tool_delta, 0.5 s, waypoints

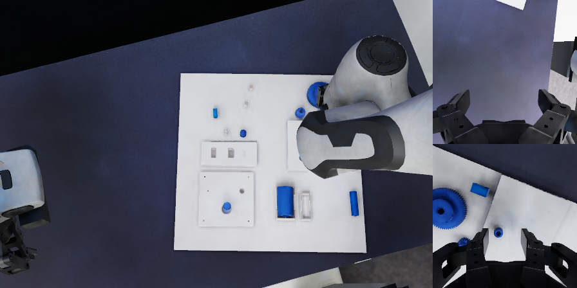R 228 935 303, 0 100 -1, 33 -1 -94, 42. L -273 686 85, 2 100 -2, 30 -3 -95, 85. Camera 990, 0 96 28, 100 0 0

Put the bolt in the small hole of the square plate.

R501491511501500501499
